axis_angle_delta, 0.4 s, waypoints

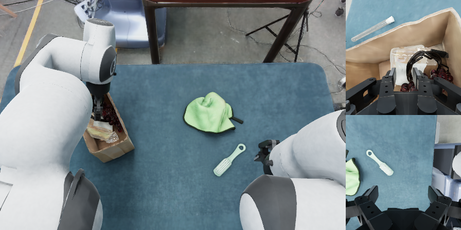R 324 -252 305, -2 2 -100, -100 2 3, 85. L 570 235 129, -43 24 -87, 89 27 -37, 30. Camera 252 -38 876, 39 0 -92, 1 -100 0

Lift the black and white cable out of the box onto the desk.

left position: 0.6 1.2 2.0; rotation: -0.33 0.01 -0.94 12.4
